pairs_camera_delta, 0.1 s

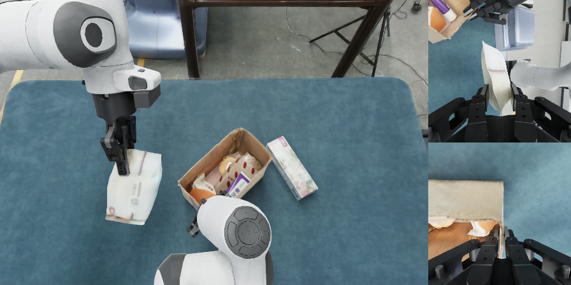R -25 170 731, -22 13 97, -70 67 -25, 5. L -181 42 604, 4 91 41, -5 41 -91, 29. Camera 888, -1 -39 -92

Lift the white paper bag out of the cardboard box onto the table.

R: position x=+0 y=+0 z=+0 grip=-5 | L: position x=-89 y=+30 z=+21 rotation rx=-2.5 ry=-6.1 rz=-8.0 grip=-29
